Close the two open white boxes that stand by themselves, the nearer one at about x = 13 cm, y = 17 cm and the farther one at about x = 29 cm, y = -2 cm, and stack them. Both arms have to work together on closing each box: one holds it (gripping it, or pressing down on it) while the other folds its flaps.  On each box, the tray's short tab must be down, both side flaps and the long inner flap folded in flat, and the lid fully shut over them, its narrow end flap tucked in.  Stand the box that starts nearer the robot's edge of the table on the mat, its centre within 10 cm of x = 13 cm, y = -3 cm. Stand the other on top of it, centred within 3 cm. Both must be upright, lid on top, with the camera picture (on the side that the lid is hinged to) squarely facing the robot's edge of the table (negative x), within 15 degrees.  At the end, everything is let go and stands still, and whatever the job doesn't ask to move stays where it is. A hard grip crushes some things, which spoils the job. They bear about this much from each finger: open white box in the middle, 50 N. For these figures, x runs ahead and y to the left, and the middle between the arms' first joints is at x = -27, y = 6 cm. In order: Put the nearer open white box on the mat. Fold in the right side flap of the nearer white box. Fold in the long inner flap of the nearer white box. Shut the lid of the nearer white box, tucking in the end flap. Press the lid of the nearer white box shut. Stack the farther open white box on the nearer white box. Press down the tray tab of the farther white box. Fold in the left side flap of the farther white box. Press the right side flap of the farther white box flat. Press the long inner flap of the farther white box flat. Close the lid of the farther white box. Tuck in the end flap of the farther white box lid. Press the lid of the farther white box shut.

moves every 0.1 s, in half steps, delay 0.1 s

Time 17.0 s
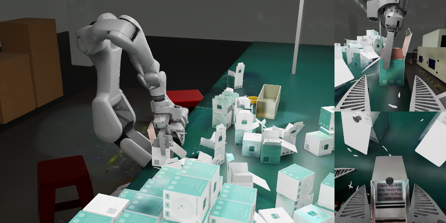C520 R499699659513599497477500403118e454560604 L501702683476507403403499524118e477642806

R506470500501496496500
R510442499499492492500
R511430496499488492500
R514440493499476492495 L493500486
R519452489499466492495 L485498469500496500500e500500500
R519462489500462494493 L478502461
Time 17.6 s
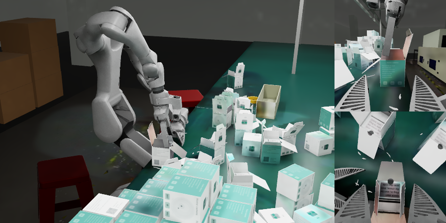C520 R501687658519598499490501401116e447552602 L501701681478507403403499522118e477642806

R521466486500462494493 L482506466
R516470486500462494493 L485506463
R514472486500462494493 L485502459
R509474484500462494493 L487502458
R507476483501462496493e460508484 L488504460
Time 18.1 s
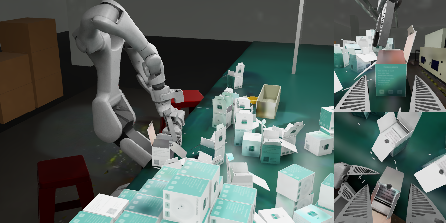C520 R505680656524597507524502403102e440547601 L497701672479507403402499521118e477643804

R505478483502464495493e457516479 L489504464
R500480483502464495493 L490504467
R496482482502464495493 L492504471
R498482482502464495493 L491504474
R498482482504464494493e451532481 L495506485
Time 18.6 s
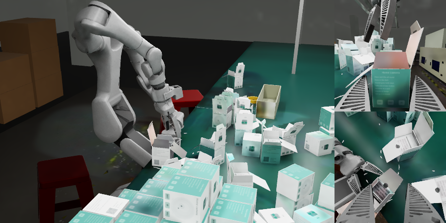C520 R506675653524595518555502417088e430549597 L496701664479507403402499521118e477645800

R498482482504464494493e448540480 L495506493
R492484484505466496493 L496508499502500499495
R492486484505466496493 L496508499502500499495
R495484485508466497493 L494506500502500499493
R495482487508464497493e474530492 L494506500502500499493
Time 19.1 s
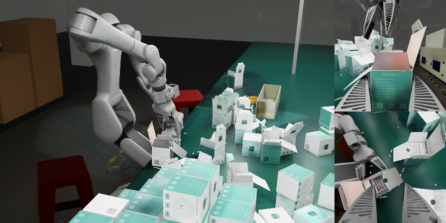C520 R504672649519593530580503440074e421555594 L495701662479507402402500521113e477645799

R490484484506464500493e482536492 L498506501501500502493
R481490488508466504493 L501504502500500500493
R479494488508468506493 L500500500500500500493
R481498490506472506493 L502496499500500500493
R483500489505478507493e512520498 L502498499500500500493
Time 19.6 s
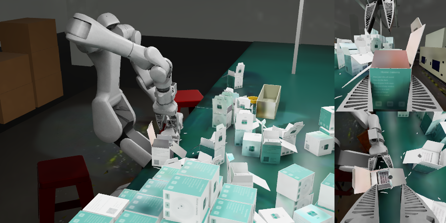C520 R500669646507591541594508467060e418559593 L495702662479507403402499521101e477646799

R491500493501488504493e505524496 L503502501500500500493
R486506497501490504493 L503502501500500500493
R487504494501488504493 L500498500500500500495
R491500493501488504493 L500498500500500500495
R491500493501488504493 L500498500500500500507
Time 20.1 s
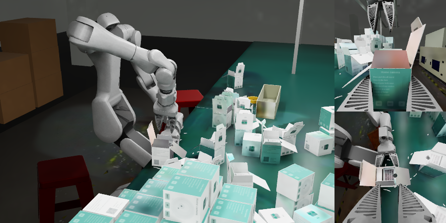C520 R498668645498590543597512479045e421562593 L495702662478507403402499522098e477646799

R489500493501486504493
R489502493501486502493
R494502494500492500493
R499502496500498500493
R499502496500500500493
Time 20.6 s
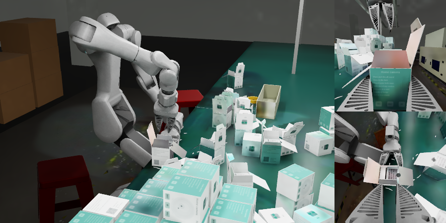C520 R496668644493589544598514487031e423562593 L495702662478507403402499522098e477645799

R499500498500500500493
R499500498498498501493
R499500498498498501493
R499500498500500500493
R499500498500500500493
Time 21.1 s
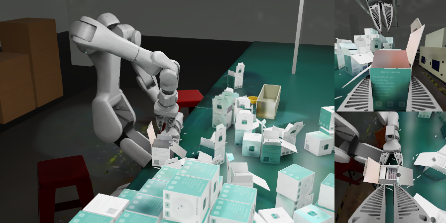C520 R496668644493590544598514488017e423562593 L495702662478507403402499522098e477645800

R499500498500500500494
R500500500500500500495
R500500500500500500495
R500500500500500500495
hold
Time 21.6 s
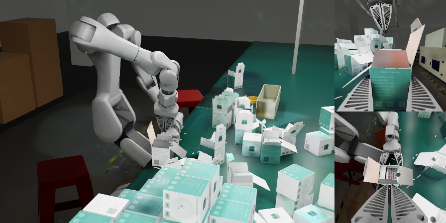C520 R496668644493590544598514488002e424562593 L495702662478507403402499522098e477645800

hold
hold
R495512527495498510500
R492524554490496519500
R488530555490496519500
R471534551491496516500
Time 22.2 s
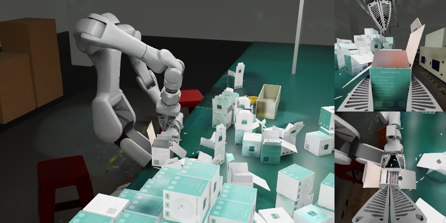C520 R496670650486590540597520489000e432559595 L495702662478507403402499522098e477645800

R461536552494496513500
R467526539495498510500
R462528531
R455534529
R461526522
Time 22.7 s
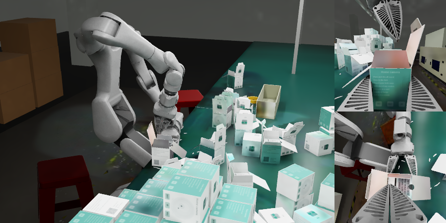C520 R488678660479591536596526490000e441559598 L495702662478507403402499522098e477645800

R486528509
R501536502e508530497
R504536501e508532497
R499524498
R507516495
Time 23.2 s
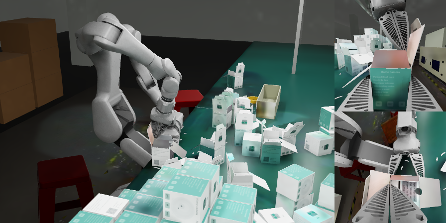C520 R485685662478590536596528490000e442563597 L495702662478507403402499522098e477645800

R515514495
R514514497
R511510500
R511508500
R508508499
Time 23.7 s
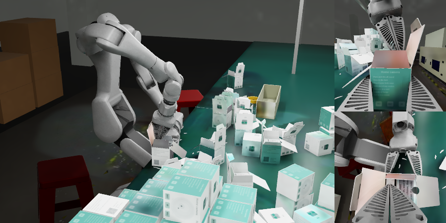C520 R488688661478591536596528489000e444565598 L495702662478507403402499522098e477645800

R508508499
R509508501
R507506502
hold
hold
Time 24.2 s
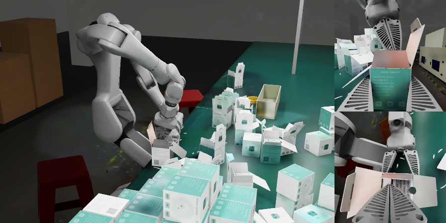C520 R490690661478591536596528489000e445566598 L495702662478507403402499522098e477645800

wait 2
R500502500
R500506500
R500508500
R502508499
R504510499
R504510499
